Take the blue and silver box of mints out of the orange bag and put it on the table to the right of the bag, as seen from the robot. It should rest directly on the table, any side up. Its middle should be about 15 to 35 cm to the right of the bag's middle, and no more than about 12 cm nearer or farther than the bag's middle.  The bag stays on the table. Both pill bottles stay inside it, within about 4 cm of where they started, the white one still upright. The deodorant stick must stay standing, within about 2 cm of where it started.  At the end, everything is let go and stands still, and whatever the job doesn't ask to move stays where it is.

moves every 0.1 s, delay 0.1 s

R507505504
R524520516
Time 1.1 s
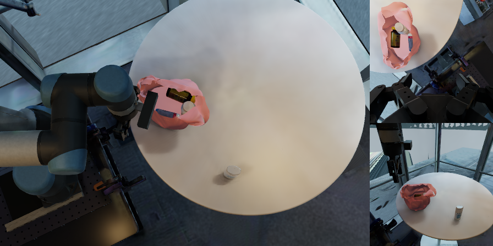C575 R463765323499600499474499404085

R544543534
R560568554500500499500
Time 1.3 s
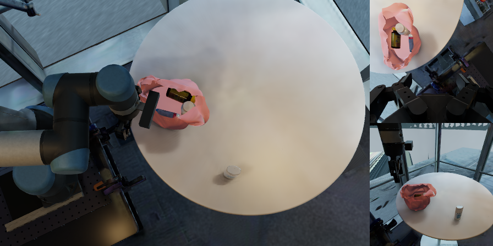C575 R465766324499600499474499404085

R564588570
R549575559
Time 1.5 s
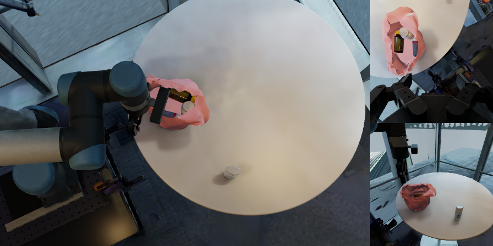C575 R473773329500600500474499404085

R538576560
R525563549
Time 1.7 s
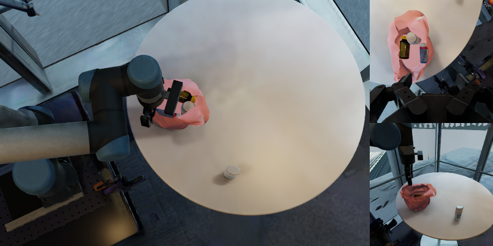C575 R480782338500600500474500404085

R515547535
R507532522
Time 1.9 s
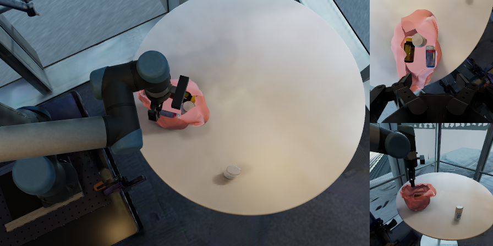C575 R484790344500600500474500404085

R502519512
R499511506
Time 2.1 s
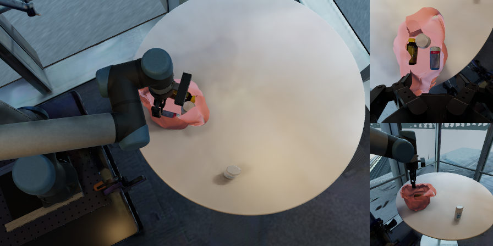C575 R485794347501600500474500404085

R498507503
R498505501
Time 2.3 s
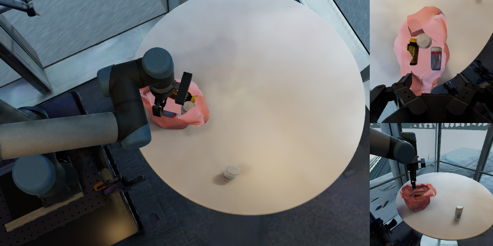C575 R486795348501600500474500404085

R498504500
R498502500
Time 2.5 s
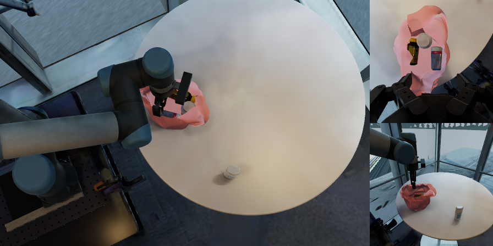C575 R485796348500600500474500404085

hold
hold
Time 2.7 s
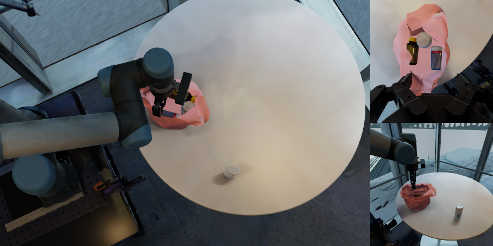C575 R485796348500600499474499404085

hold
hold
R501505501500500499460
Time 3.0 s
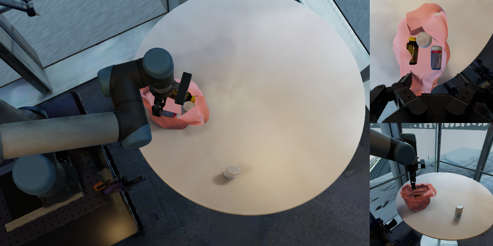C575 R485796348500600499474499404085

R501510503500500499460
R502516505500501499460
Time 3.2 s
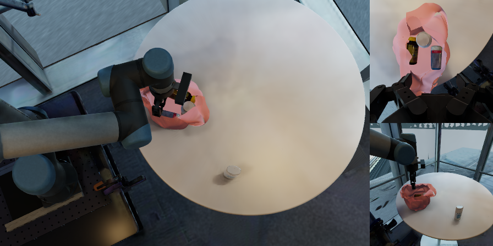C575 R485797348500600499474499404085

R502520507
R502522507500501500460
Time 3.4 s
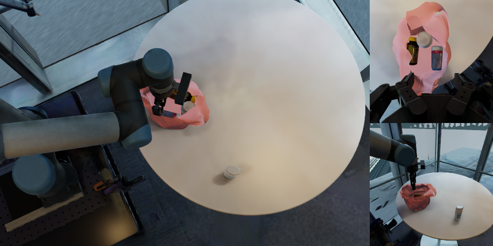C575 R485798349500600500473500404070

R502523508500501500470
R502522507500500500484
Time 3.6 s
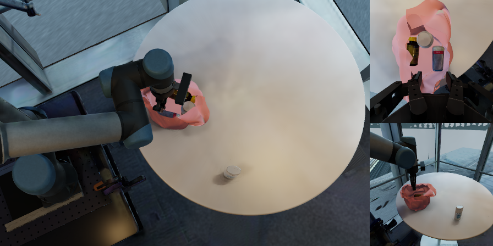C575 R485801350500600500473500404046

R502523505500500500487
R502523504500500500491
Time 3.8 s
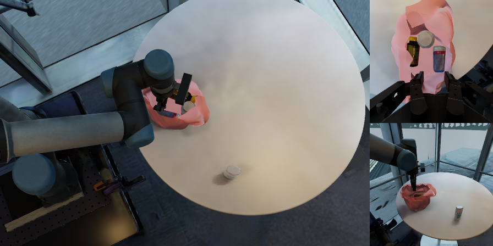C575 R485804351500600500473500404038

R501524502
R501525501
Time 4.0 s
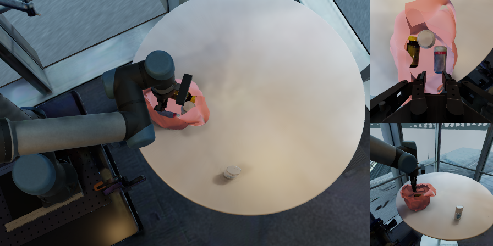C575 R486807351500600500473500404032

R501520501
R501520500
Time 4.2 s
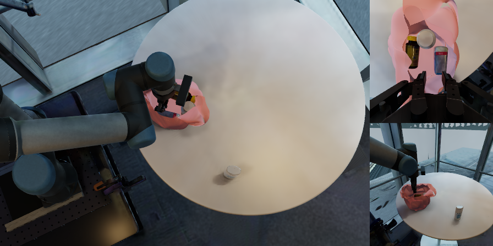C575 R486809351500600500473499404032

R500521500
R500522500
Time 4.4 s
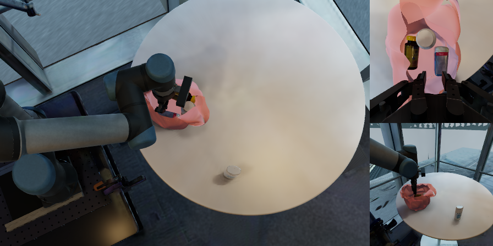C575 R486812351500600499473499404032

R500524500
R501519500
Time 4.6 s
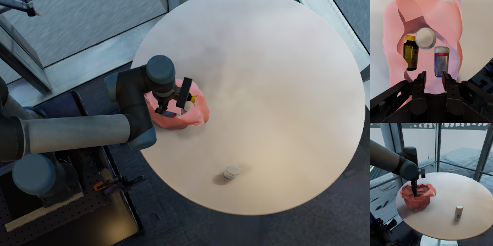C575 R485815351500600499473499404032

R500519498500500500506
R500518496500500500506
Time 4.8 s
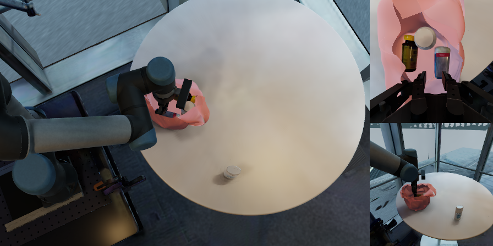C575 R485817351500600499473499404032

R499517494500500500506
R499517493500500500506
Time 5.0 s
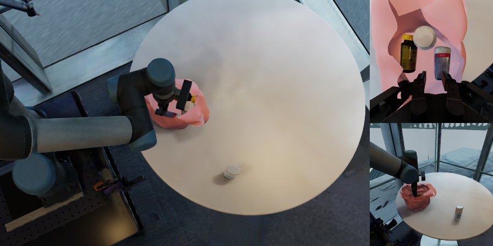C575 R485819351500600499473499404035

R499516493
R499515493
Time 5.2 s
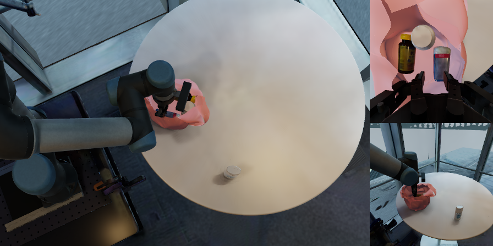C575 R485821350500600499473499404038

R500512494
R500511494500500500522
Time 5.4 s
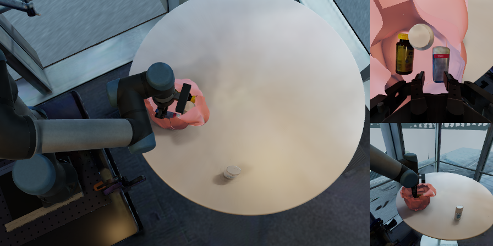C575 R485823350500600499473499404038

R500510494500500500522
R500509494500500499522
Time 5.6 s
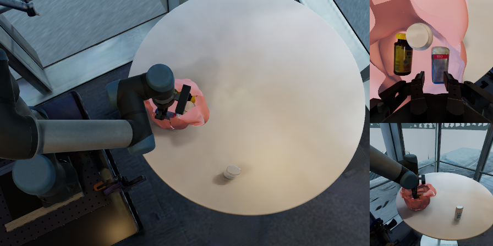C575 R485824349500600499473499404038

R500508494500500499522
R500508495500500499515
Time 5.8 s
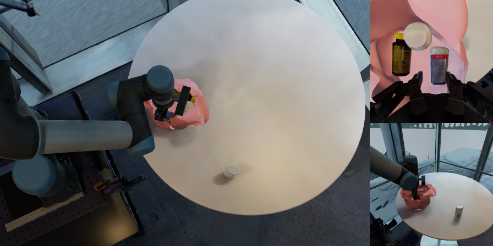C575 R484825348500600499473499404053

R500507495
R501507495
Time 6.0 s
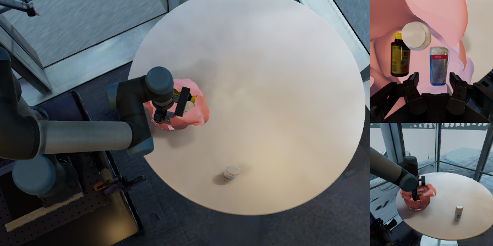C575 R484826348500600500473500404060

R501506495
R501506496
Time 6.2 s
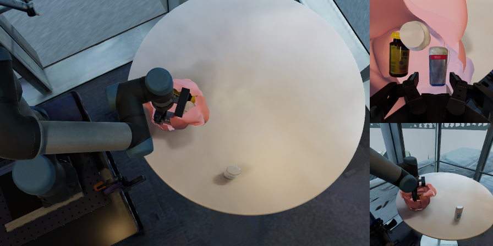C575 R484827348500600500473500404060

R501505496
R501505496
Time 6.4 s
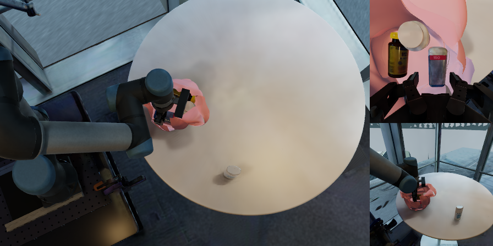C575 R484827347500600500473500404060

R501504496
R501504496
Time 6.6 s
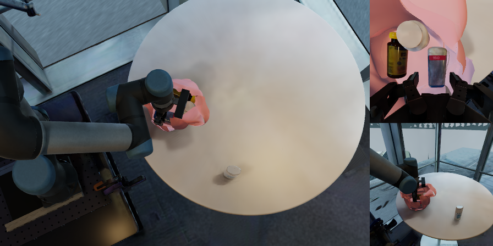C575 R484828347500600500473500404060

R501504496
R501504496
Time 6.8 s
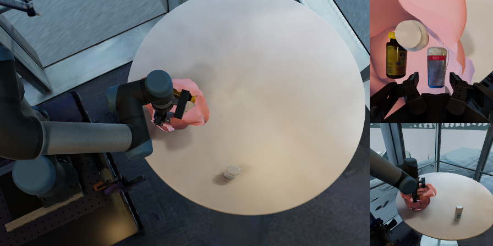C575 R484829347500600500473500404060

R501504497
R501504497
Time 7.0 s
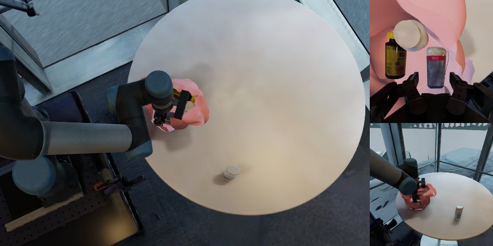C575 R484829346500600500473500404060

R501504497
R501504496
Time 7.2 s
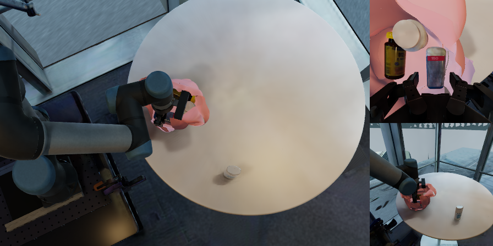C575 R484829346500600500473500404060

R501504496
R501503497
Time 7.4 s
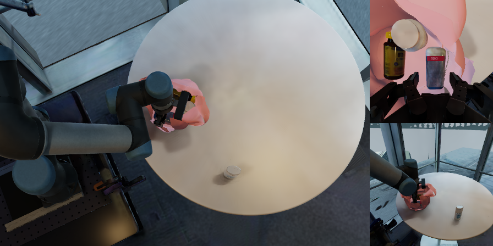C575 R484830346500600500473500404060

R501502497
R501501498
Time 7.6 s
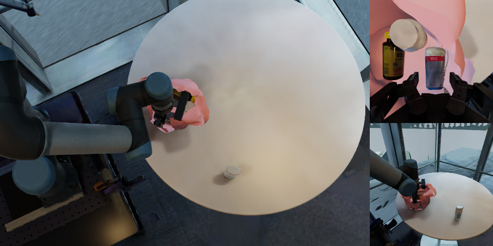C575 R484830346500600500473500404060

R501500498
R502500498
R502500499
hold
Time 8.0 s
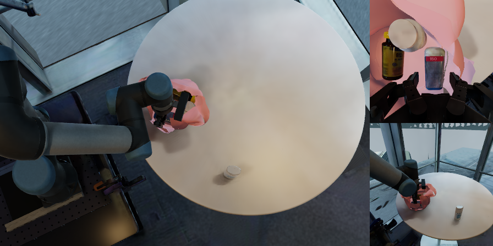C575 R484830345500600500473500404060

hold
hold
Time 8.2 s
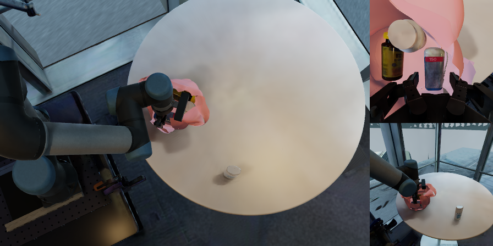C575 R484830345500600499473500404060

hold
R500503500
R500506500
R500509500
R499511500
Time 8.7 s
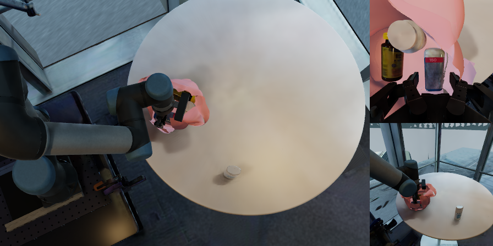C575 R484831345501600499473500404060

R499511500
R499511500
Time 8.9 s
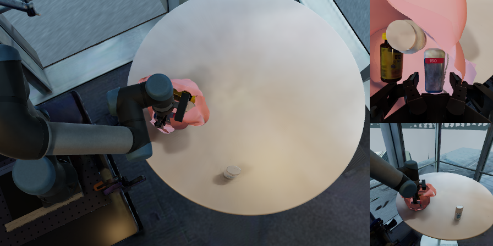C575 R484832345501600499473500404060

R498510500
R498509500
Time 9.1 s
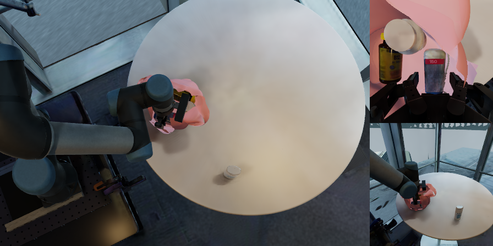C575 R484833345501600500473500404060

R498509500
R498508500
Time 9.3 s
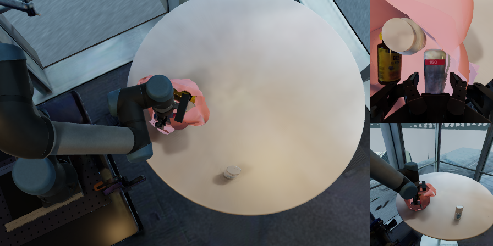C575 R484834345501600500473500404060

R498507500
R498507500
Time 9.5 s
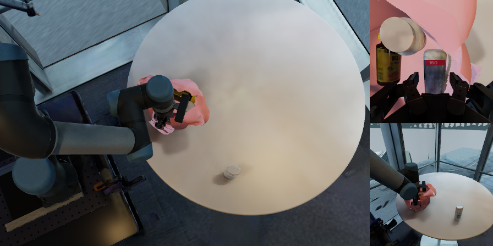C575 R484835345501600500473500404060

R498506500
R498506500
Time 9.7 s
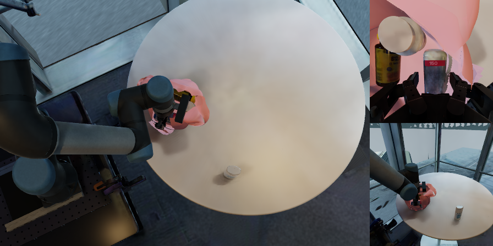C575 R484836345501600500473500404060

R498505500
R497505500
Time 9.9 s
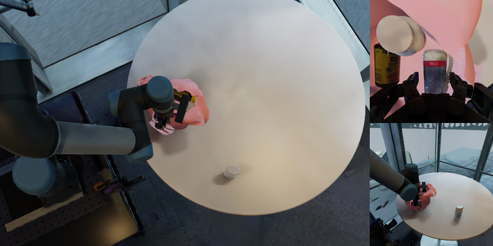C575 R484836345501600500473500404060

R497505500
R497505500
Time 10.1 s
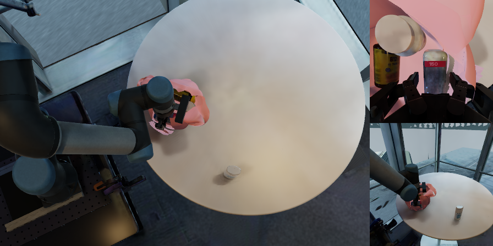C575 R484837345501600500473500404060

R498505500
R498505500
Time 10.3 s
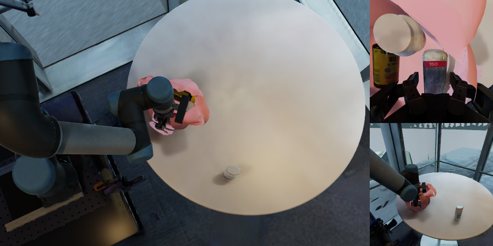C575 R484838345501600500473500404060

R498505500
R498506500
